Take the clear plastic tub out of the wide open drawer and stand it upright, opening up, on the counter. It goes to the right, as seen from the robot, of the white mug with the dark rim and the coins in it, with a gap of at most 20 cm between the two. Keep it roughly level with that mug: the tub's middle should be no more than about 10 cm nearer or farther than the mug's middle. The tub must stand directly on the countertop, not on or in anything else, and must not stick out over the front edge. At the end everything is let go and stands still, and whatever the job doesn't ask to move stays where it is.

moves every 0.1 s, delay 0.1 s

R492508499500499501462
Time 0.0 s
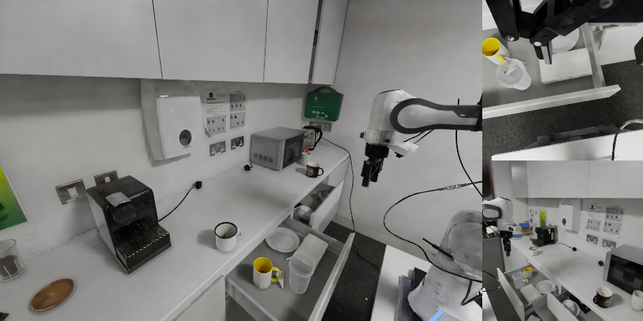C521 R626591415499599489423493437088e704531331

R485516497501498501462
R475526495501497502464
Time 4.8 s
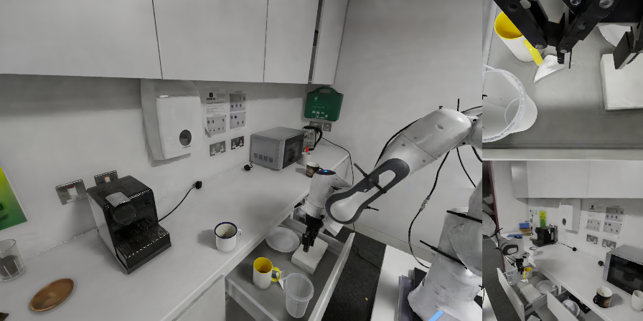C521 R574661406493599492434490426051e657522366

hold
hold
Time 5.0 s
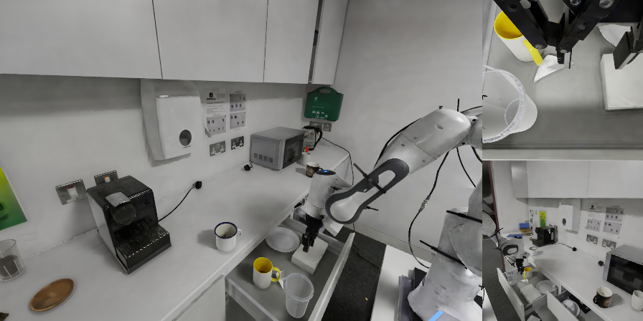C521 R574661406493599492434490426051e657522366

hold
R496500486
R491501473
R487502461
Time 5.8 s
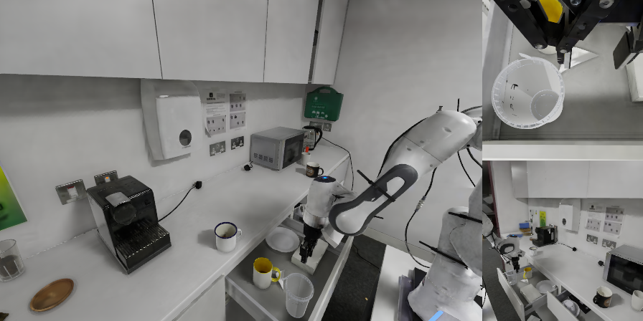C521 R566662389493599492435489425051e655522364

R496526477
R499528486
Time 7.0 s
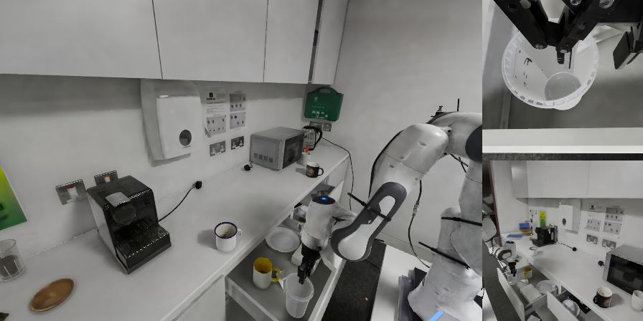C521 R564676382492599491434488426051e644526368

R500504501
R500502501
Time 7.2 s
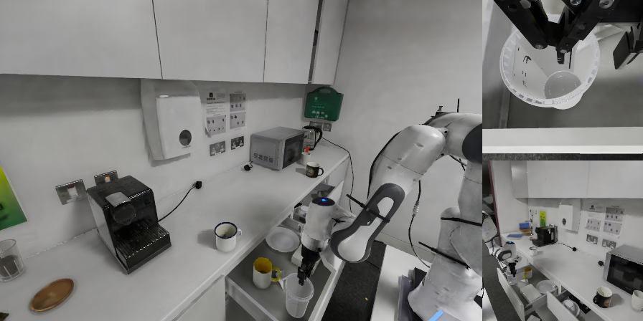C521 R564677382492599491434488426051e643527369

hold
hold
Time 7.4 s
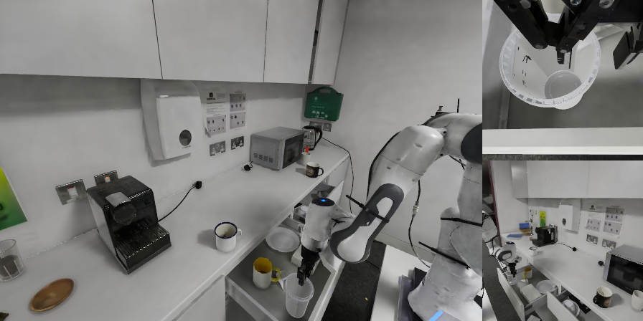C521 R564677382492599491434488426051e642527369

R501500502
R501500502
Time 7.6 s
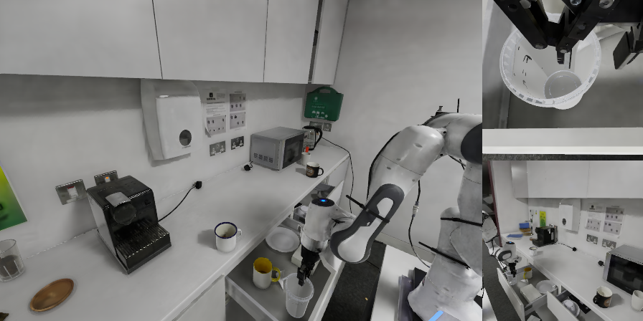C521 R564677382492599492434489425051e642527369

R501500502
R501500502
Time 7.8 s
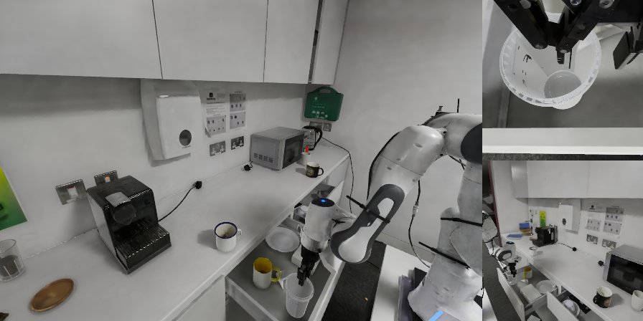C521 R564677382493599492435489425051e642527369

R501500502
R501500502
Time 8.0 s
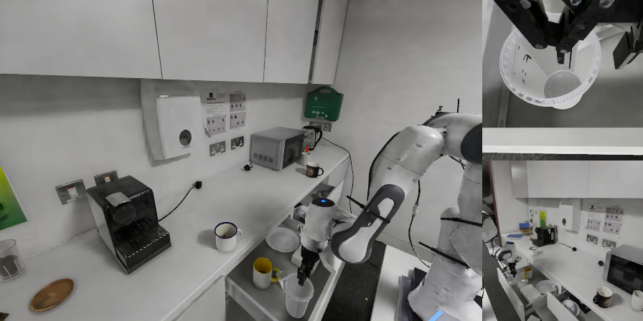C521 R564677382493599492435489425051e642527369

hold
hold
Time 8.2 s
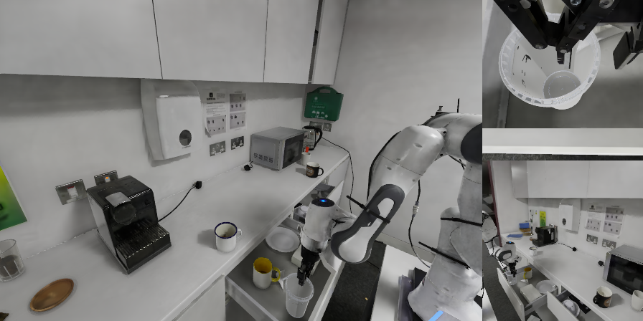C521 R564677382493599492435489425051e642527369

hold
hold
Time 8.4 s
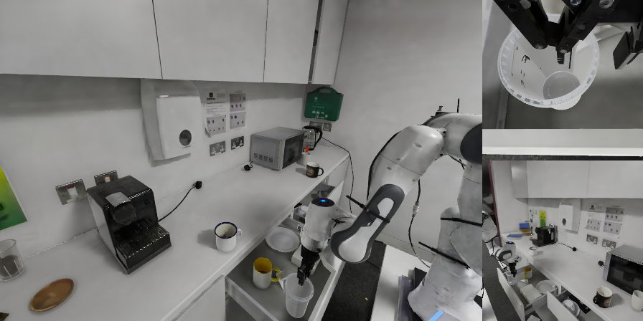C521 R564677382493599492435489425051e642527369

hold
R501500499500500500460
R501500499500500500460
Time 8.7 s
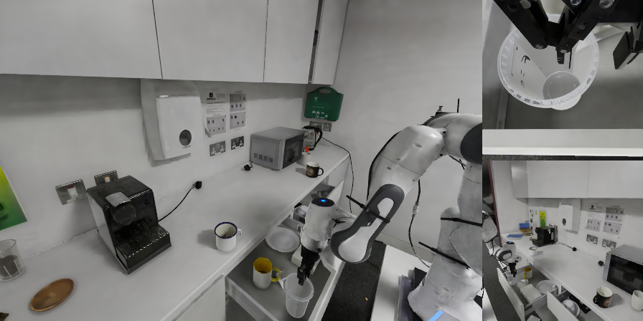C521 R564677382493599492435489425048e642527369

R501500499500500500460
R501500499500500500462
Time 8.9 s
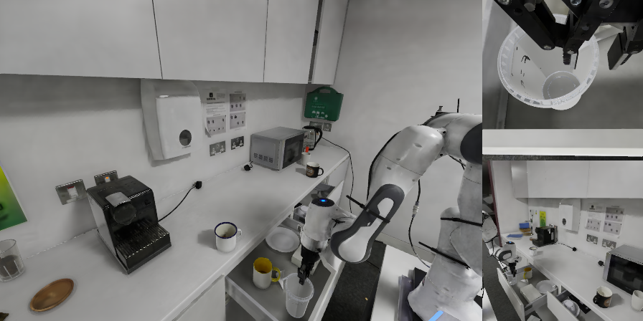C521 R564677382493599492435489425035e642527369

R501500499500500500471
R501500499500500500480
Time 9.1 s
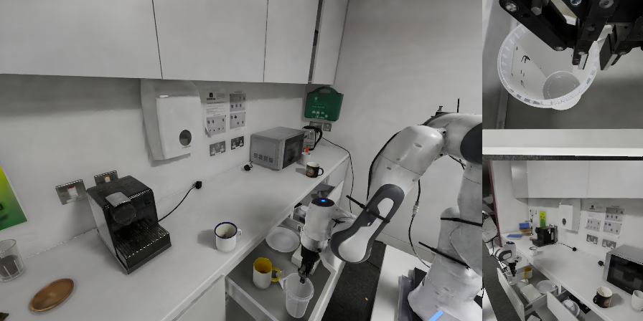C521 R564677382493599492435489425012e642527369

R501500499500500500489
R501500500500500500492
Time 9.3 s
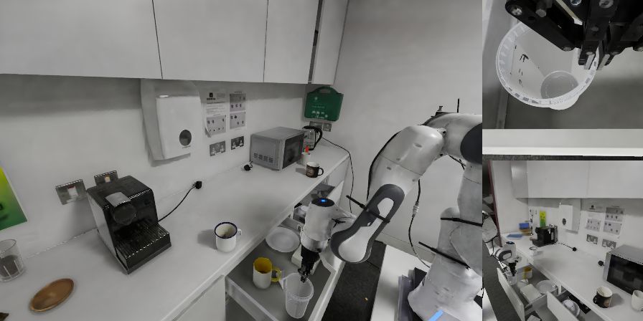C521 R564677382493599492435489425008e642527369

R501500500500500500493
R500500500500500500493
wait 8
R500490500
R500480500
R500461500
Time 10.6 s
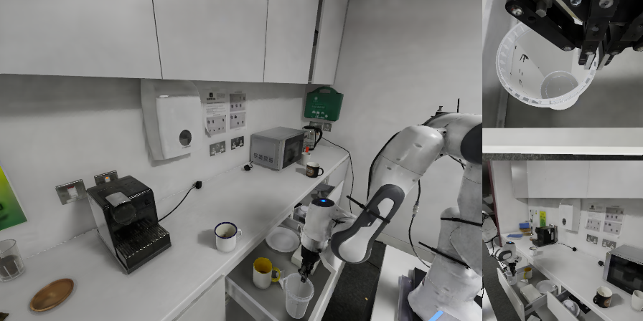C521 R564677382492599492435489425008e643527369

R501444500
R503426499
